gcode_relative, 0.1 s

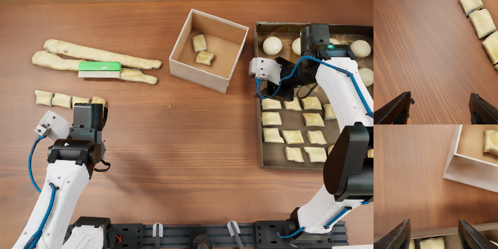R 382 -172 127, 13 55 -82, 99 -14 6, 44. L 243 329 126, 32 55 -77, 85 -53 -2, 52. Camera 38 27 919, 29 0 -96, -2 -100 -1

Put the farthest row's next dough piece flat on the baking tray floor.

T1 G91 G1 X-0.5 Y13.2 Z5.2 A0.3 B0.3 C-0.2 S45.4
T2 G91 G1 X0.0 Y0.0 Z0.0 A0.0 B0.0 C0.0 S52.6
